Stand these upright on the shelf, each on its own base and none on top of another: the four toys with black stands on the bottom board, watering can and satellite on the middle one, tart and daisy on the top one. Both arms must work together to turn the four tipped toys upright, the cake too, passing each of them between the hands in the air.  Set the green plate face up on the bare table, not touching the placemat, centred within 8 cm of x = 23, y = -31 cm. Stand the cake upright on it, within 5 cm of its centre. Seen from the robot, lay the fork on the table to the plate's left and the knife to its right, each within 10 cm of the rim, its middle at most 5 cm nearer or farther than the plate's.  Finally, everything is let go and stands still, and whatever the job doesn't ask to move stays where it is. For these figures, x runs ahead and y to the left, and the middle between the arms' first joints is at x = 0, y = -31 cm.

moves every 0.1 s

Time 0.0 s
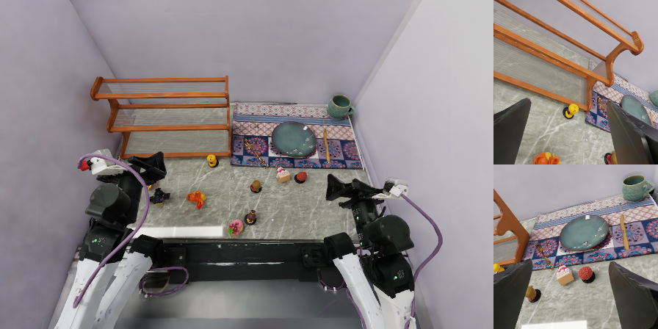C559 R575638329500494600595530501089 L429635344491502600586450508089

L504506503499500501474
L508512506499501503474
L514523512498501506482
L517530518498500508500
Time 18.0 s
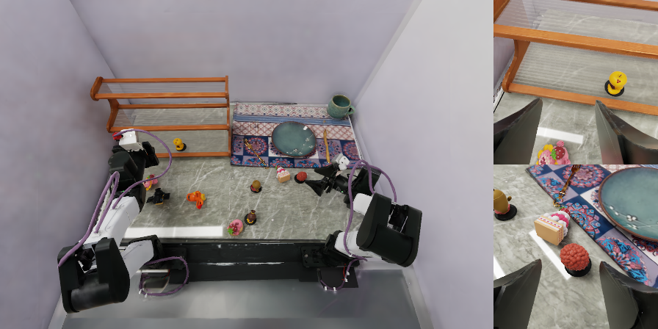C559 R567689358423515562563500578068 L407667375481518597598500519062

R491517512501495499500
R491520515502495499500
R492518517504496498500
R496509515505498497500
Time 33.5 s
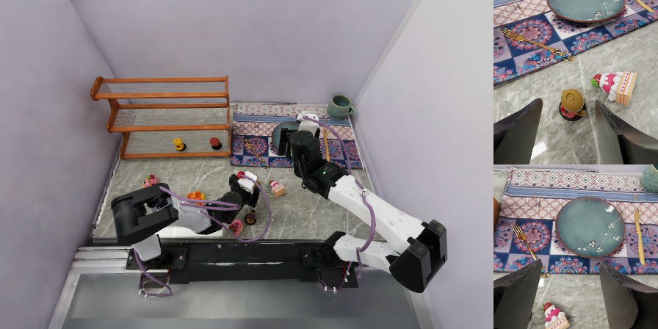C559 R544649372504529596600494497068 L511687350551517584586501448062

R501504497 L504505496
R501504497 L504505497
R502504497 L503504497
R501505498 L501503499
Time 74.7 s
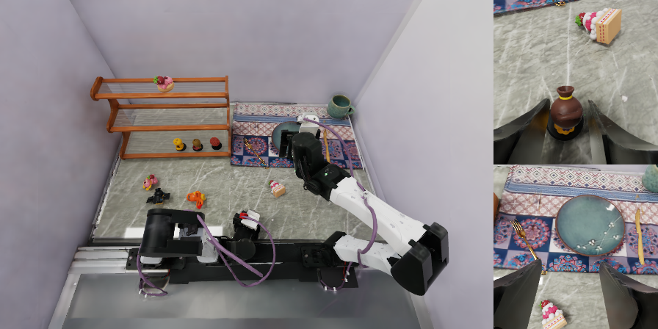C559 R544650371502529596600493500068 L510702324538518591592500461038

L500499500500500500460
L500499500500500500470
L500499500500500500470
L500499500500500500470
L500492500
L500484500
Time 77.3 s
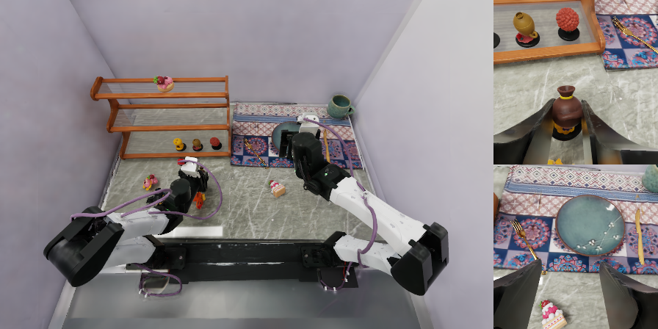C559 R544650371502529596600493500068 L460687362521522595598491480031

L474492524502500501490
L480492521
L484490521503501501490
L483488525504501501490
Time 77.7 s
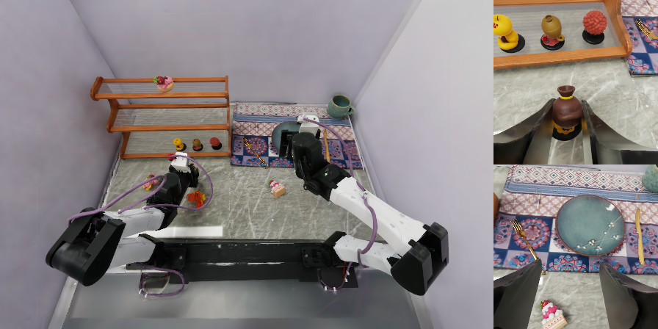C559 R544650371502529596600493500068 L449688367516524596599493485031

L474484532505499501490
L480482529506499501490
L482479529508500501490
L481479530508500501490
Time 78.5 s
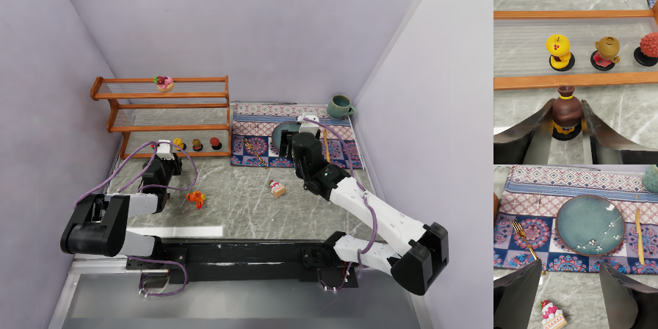C559 R544650371502529596600493500068 L430688380504524597600497496031

L469477537510497503490
L476477531509498502490
L478479532509499502490
L477482534509500502490
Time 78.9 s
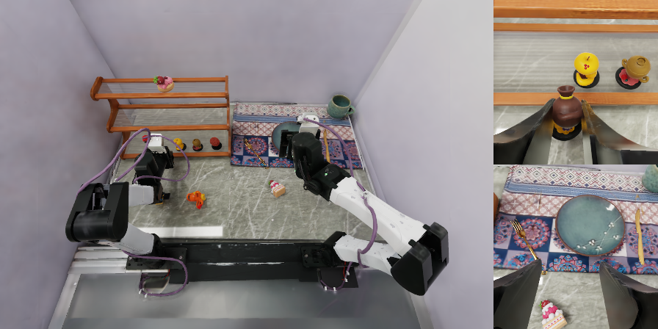C559 R544650371502529596600493500068 L421687386499523597600499501031

L476485536508499503490
L474490539508499503490
L478491540508501502490
L484490535508502502490
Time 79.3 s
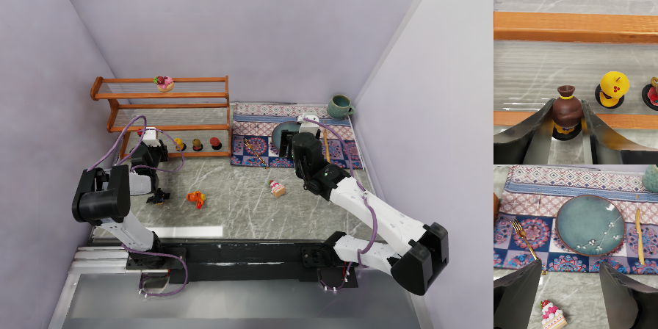C559 R544650371502529596600493500068 L411690396495522597600500505031

L487492532508502502490
L491492528508503502490
L491493529508503501490
L492492524508502501490
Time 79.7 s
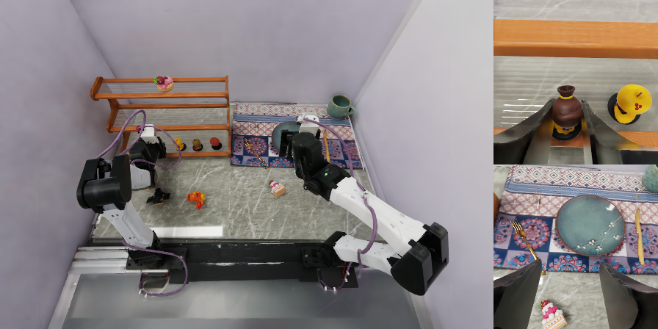C559 R544650371502529596600493500068 L408693401495522597600501505031

L495492519508502501490
L499492515508502502490
L499493514508502502490
L499493514507502502490
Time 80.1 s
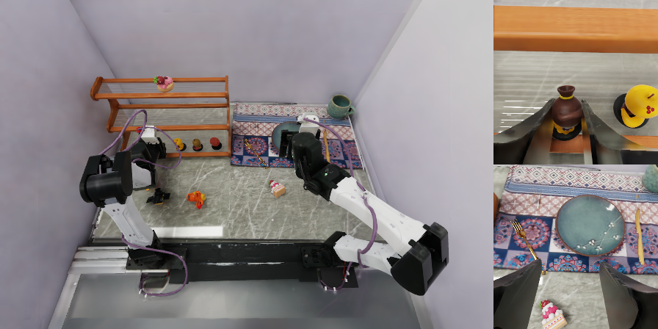C559 R544650371502529596600493500068 L407696403496521598600501504031

L499492514508502501490
L499494512507501501490
L499497511506501501490
L499498510505501501490
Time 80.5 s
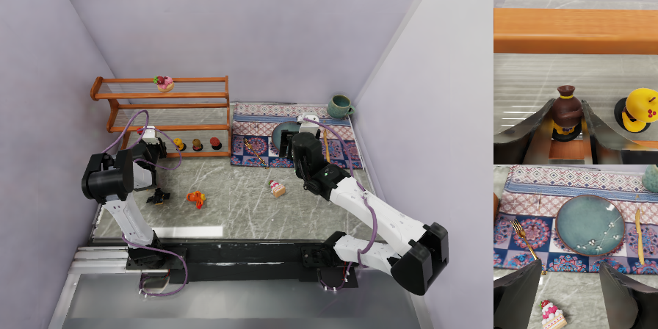C559 R544650371502529596600493500068 L407696404496518598600501504031

L499498509504501501490
L499498508
L499498508
L499498508
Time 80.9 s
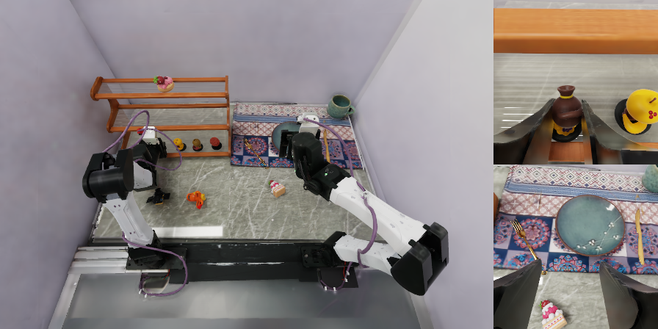C559 R544650371502529596600493500068 L407696404496517599600501504031

L499498508
L499498506
L500496504
L500496502
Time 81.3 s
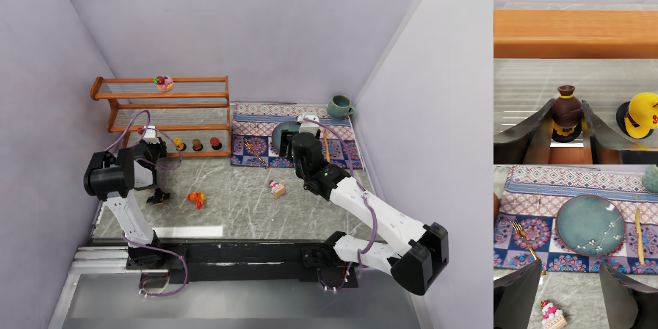C559 R544650371502529596600493500068 L407696405497516599600502503031

L500496502
L500497502
L500497501
L500497501
L500497500
L500497500
L500498500
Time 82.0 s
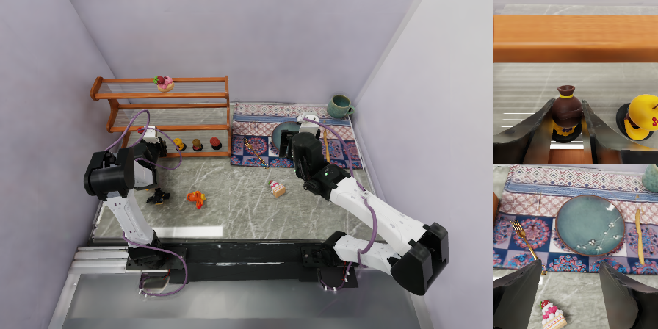C559 R544650371502529596600493499068 L407696406497516599600502503031

hold
hold
hold
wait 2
L500500500499500499527
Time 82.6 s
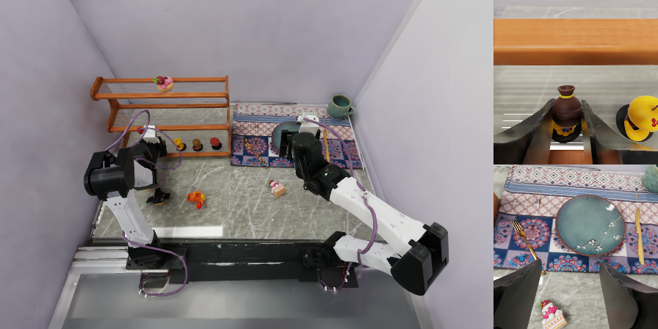C559 R544650371502529596600493499068 L407696406497515599600502503031

L500500500499500499527
L500500500499500499525
hold
hold
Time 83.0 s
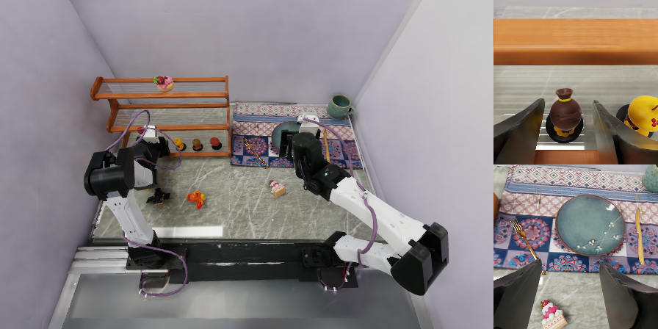C559 R544650371502529596600493499068 L407696406497515599600502503057

hold
hold
L500497498
L500493495
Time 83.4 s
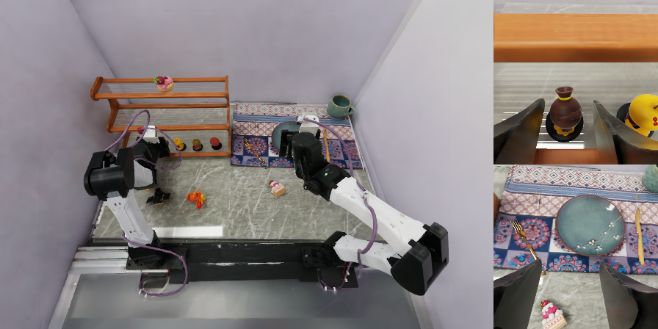C559 R544650371502529596600493499068 L407696406497516599600502503057

L500486489
L501481483
L502484471
L503491461
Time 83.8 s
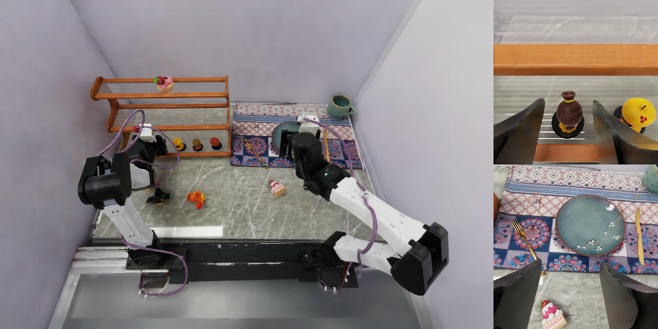C559 R544650371502529596600493499068 L407689402497513599600502503057

L504498457496502500500
L504501458495503501500
L504502466491509504500
L505506472488514507500
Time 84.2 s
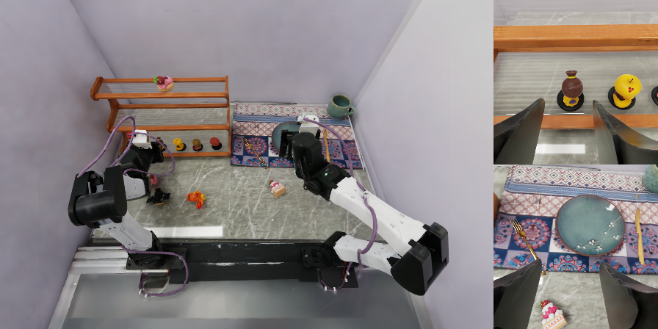C559 R544650371502529596600493499068 L406684392499514599600503500057

L505511476484519509500
L508517478481522510500
L509518479479524511476
L510515479479525511476
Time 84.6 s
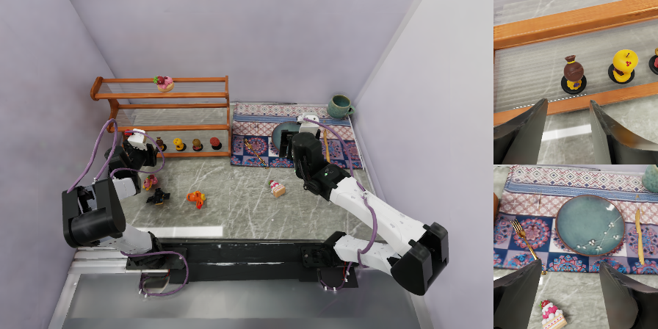C559 R544650371502529596600493499068 L405684387513528595598512483042

L509515475479525511483
L509517472479525510500
L508519468478525509500
L507520465478526508500
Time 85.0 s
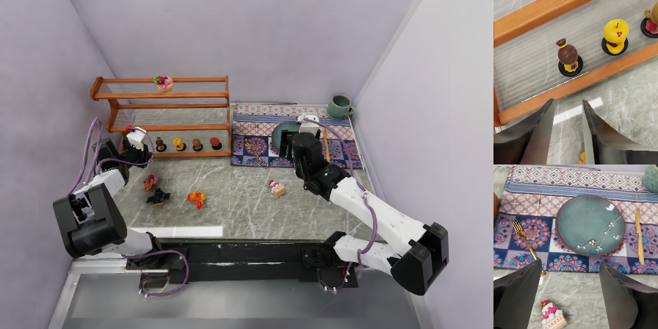C559 R544650371502529596600493499068 L404684382526545585590519462033

L506518462478526508500
L506518460478526508500
L508521459477526507500
L509524458476527506500
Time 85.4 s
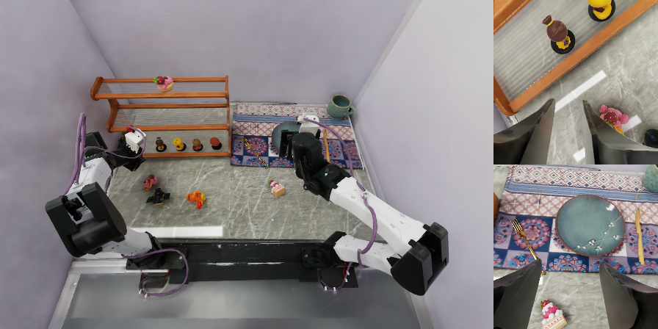C559 R544650371502529596600493499068 L401683375535561571578523442033

L509526457476526505500
L509525457476526505500
L509524457476525506500
L507523458476524507500
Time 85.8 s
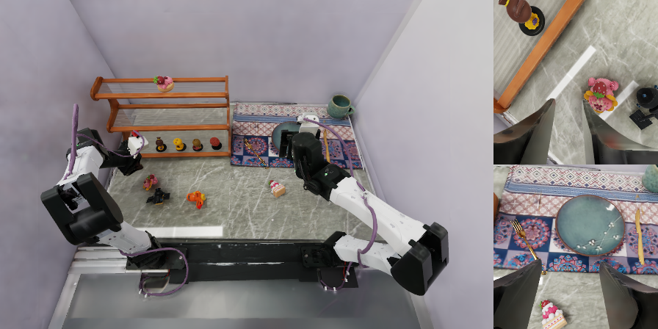C559 R544650371502529596600493499068 L401686369542573554563519425033

L507523459475523507500
L507523460475524508500
L508522461475524508500
L508521463476523507500
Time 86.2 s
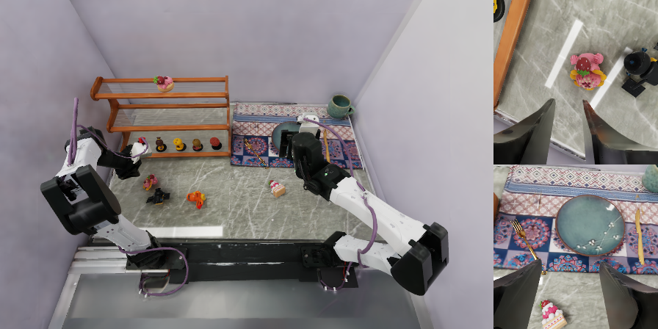C559 R544650371502529596600493499068 L399690361541586530544510411033

L509517467480518505500
L507515470481516504500
L507514473483514503500
L506513475483514503500
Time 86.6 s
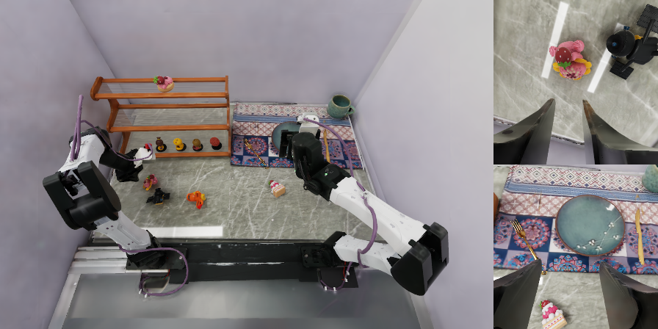C559 R544650371502529596600493499068 L399692356538591515532503405033

L507513475484513503500
L506512475484513503500
L506511475484513503500
L506511478485510501500
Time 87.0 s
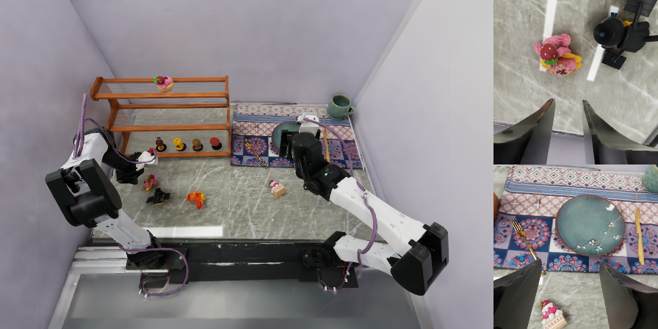C559 R544650371502529596600493499068 L399694354534594507524498403033

L507509481487507499500
L507508483489505498500
L508506485490504497500
L509506485491504497500
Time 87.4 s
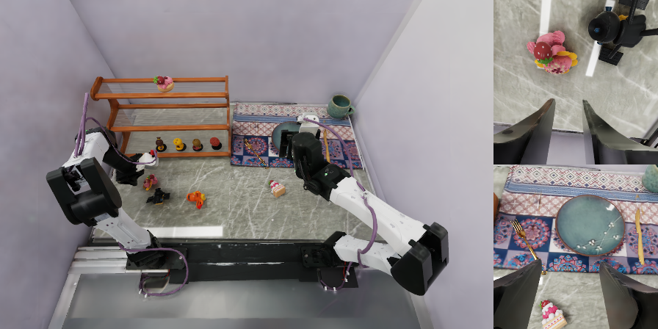C559 R544650371502529596600493499068 L399694352532595502520495402033

L509506485491503497500
L508506486492503497500
L506504489494502498500
L504503492496501498500
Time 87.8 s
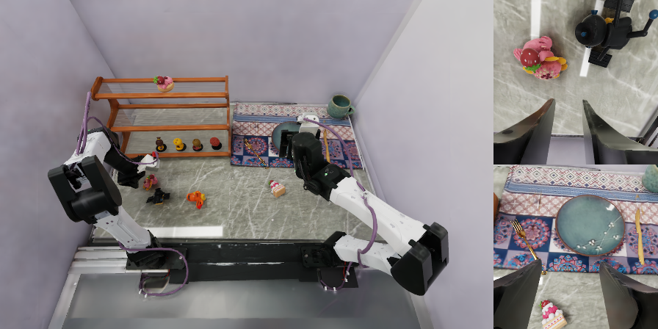C559 R544650371502529596600493499068 L400696350534594496518489402033

L502502495
L502501497
L501501499
hold
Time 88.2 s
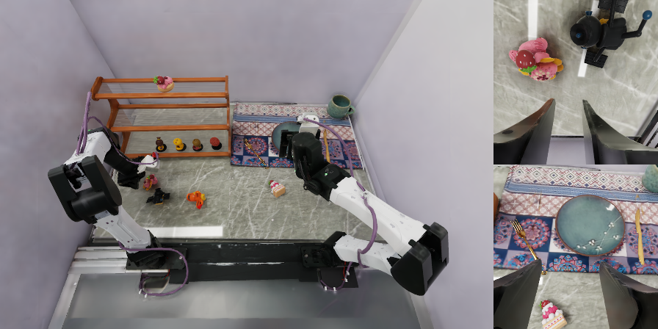C559 R544650371502529596600493499068 L401696349534594494517488402033

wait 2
L503502496502497502500
L505502493505494504500
L508502487510488509500
L507495489516484514500
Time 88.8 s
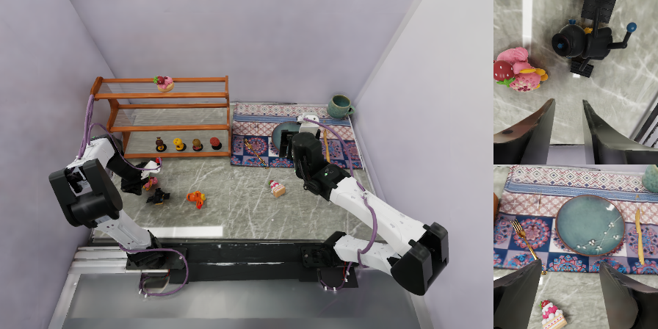C559 R544650371502529596600493499068 L404699343533594495521487403033

L505491491521480517500
L503492495522478518500
L502496495522476518500
L502497495521475517500
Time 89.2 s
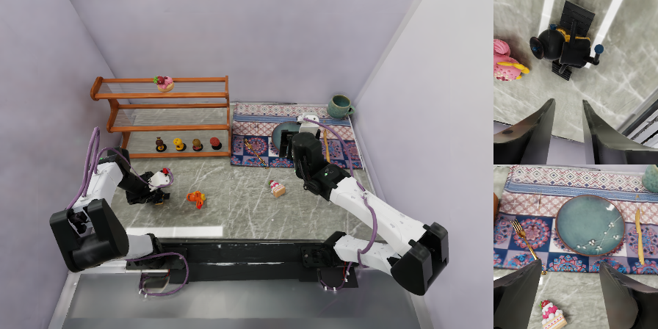C559 R544650371502529596600493499068 L409698335518597514536506407033

L502496494521474517500
L501494495522473516500
L501494493522473516500
L500494493521473515500
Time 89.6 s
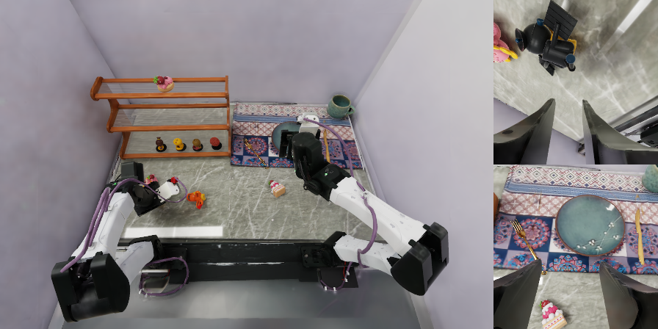C559 R544650371502529596600493499068 L412699329499595530548527416033

L497493498518477511500
L495493500516478509500
L495493501515479508500
L496494501515481508500
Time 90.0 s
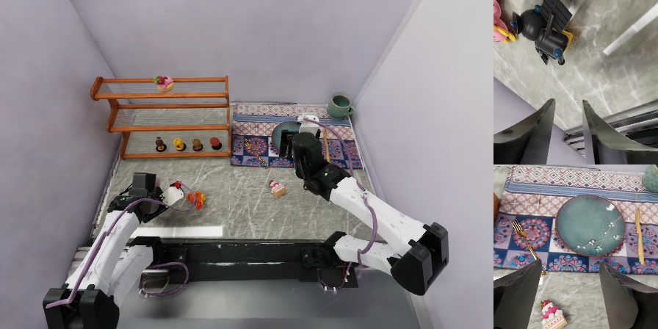C559 R544650371502529596600493499068 L413698326487592538554538425033

L498494501514483507500
L496493502514483505500
L496493501513484505500
L497495499512485505500
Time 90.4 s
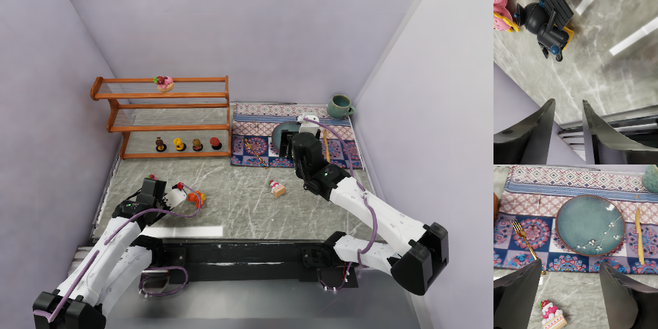C559 R544650371502529596600493499068 L415698324478587543557548433033

L498495498512486505500
L497495500511487503500
L495494503510488502500
L494494505509490501500
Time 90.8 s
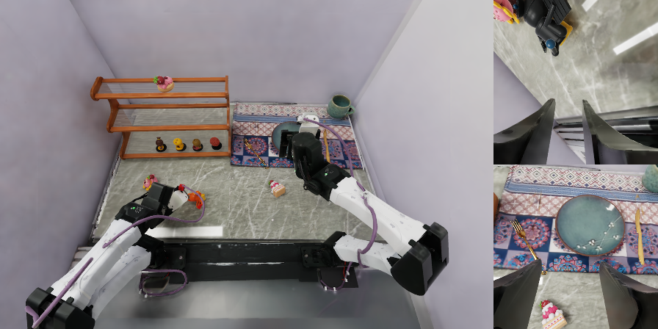C559 R544650371502529596600493499068 L415698322472585545559552439033

L495495506508492501500
L496495507507494500500
L497496507507495500500
L498496507506496500500
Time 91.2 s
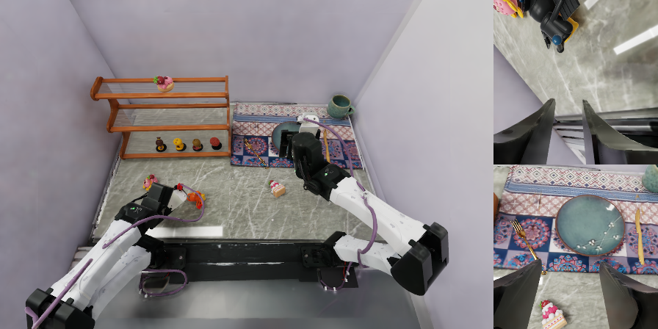C559 R544650371502529596600493499068 L414697322470583546561554442033

L499496507506497499500
L500497506504498499500
L501498504
L500499502
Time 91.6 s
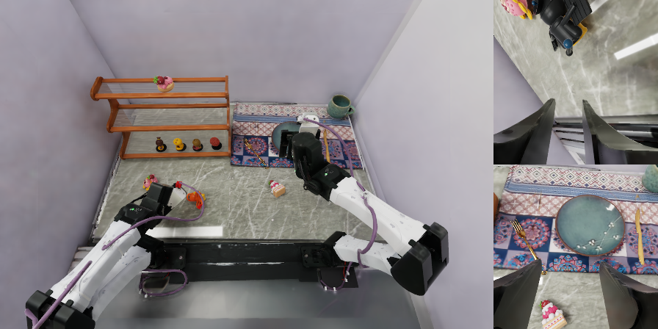C559 R544650371502529596600493499068 L414696324469581549563556446033

L500500501
hold
hold
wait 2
L502503504
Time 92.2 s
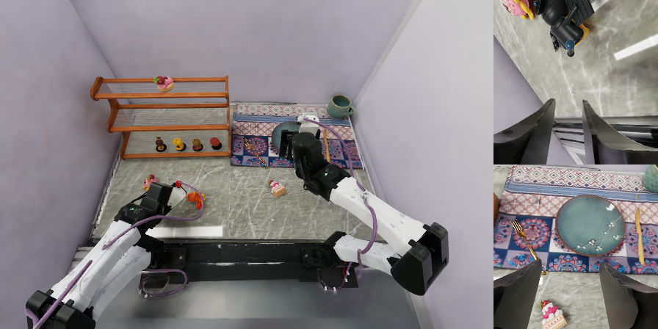C559 R544650371502529596600493499068 L414696324469581549563556447033

L504506509499502500500
L506510517500503500500
L507513521501504500500
L508512522502504499500
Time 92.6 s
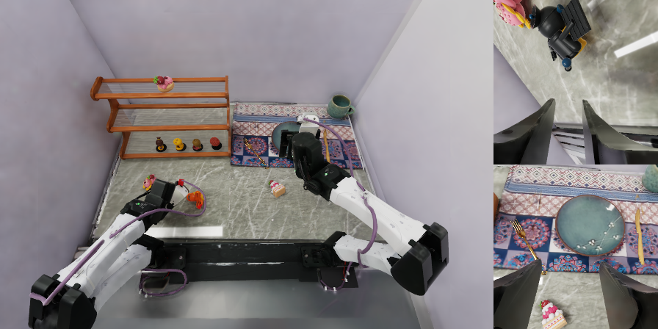C559 R544650371502529596600493499068 L414700327468582547562556445033

L507507518502504499500
L508505518503504498500
L508504515503503498500
L508504514502503498500
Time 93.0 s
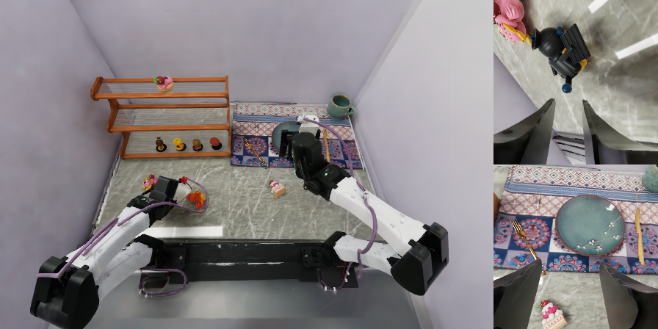C559 R544650371502529596600493499068 L416702332468582548561556445033

L507505512501503498500
L507505511501503498500
L507504511501503498500
L507504511501503499500
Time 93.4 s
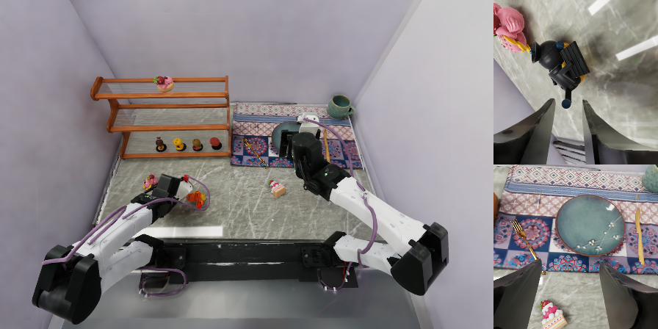C559 R544650371502529596600493499068 L417704334469582548561556444033

L506503508
L505501506501502499500
L504499505502502498500
L504498503501502499500
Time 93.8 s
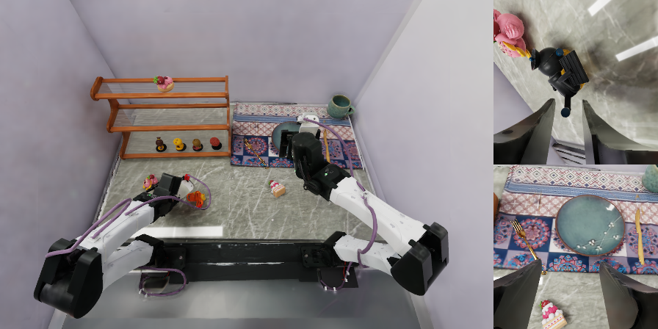C559 R544650371502529596600493499068 L417705335469582549561556445033

L504499502
L504499502
L503499501
L502499501
L502499501
L502499501
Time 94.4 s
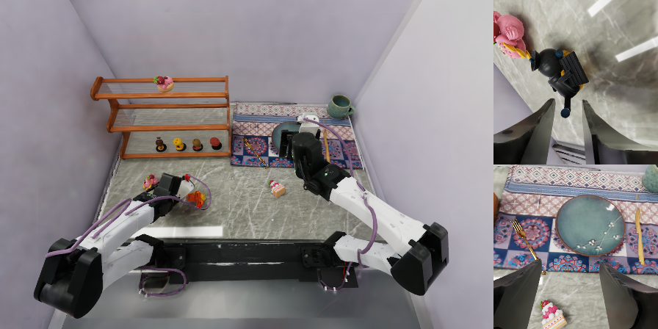C559 R544650371502529596600493499068 L417705336469582549561556444033

L502499501
L501499501
L501499501
hold
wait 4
